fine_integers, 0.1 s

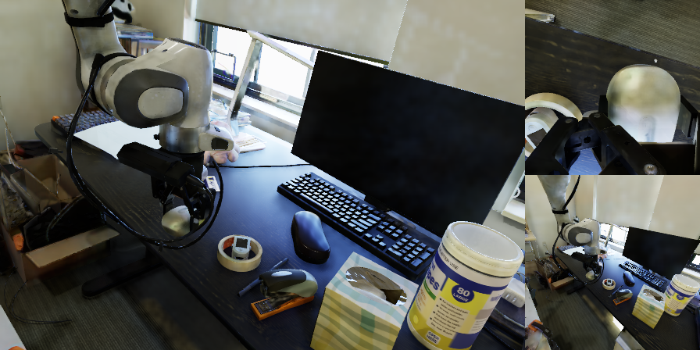R 436 -15 72, 2 0 -100, -21 98 -1, 63. Camera 59 -482 483, 72 54 -43, 65 -75 15
43638,-1476,7220,-3347,31079,-53,6347

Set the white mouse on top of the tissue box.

43925,-5275,9137,-3273,31285,-86,2375
